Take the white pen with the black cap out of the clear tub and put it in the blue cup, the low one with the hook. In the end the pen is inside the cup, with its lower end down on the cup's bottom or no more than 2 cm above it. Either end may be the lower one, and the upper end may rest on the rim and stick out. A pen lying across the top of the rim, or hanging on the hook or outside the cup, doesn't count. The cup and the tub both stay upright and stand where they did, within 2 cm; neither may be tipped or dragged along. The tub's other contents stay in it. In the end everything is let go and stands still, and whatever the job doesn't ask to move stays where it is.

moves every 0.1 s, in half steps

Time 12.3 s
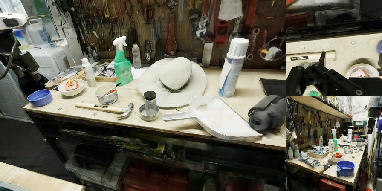C535 R392561368502599511408498538088e339480254

R516504512500508500460
R532508521498516502460
R570518546498534502460
R603524565495548503460
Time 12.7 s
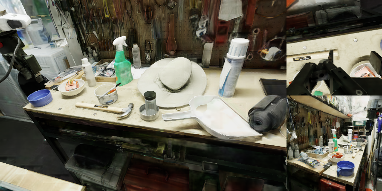C535 R396563371503599512411497546059e340477258

R633530586493562505460
R651536599491570506467
R661540610488574508478
R664544615488574510488
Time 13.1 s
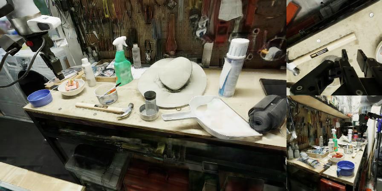C535 R415567381505600508431498573022e348468280

R643540606490578510500
R621536593492580510500
R612536589494574509500
R612536589494568507500
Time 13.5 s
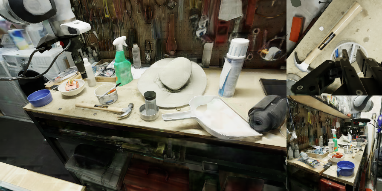C535 R433573393503600502463499593021e361467302

R612546587496556507500
R612556587496546507500
R593556571498536508500
R573550559499528506500
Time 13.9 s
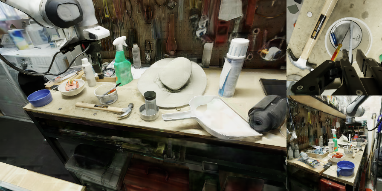C535 R447581403501600500483500599021e372471318

R547530541499518504500
R527510528502512502500
R514496519502508502500
R508490512504506501500
